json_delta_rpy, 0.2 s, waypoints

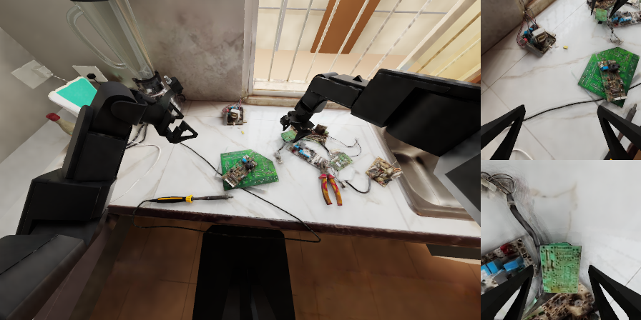R 625 -198 22, -11 22 -97, 90 43 -1, 76. L 532 200 173, 38 -49 -79, -79 -61 0, 99. Base. Camera 218 24 492, 50 0 -87, 1 -100 0

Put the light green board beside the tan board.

{"right": {"position": {"x": 1.5, "y": -0.1, "z": 1.8}, "rotation": {"roll": 0.0, "pitch": -0.2, "yaw": 0.0}}, "left": {"position": {"x": -0.1, "y": 0.2, "z": -0.2}}, "base": {"forward": -0.1, "left": 0.0, "turn_left": 0.0}}
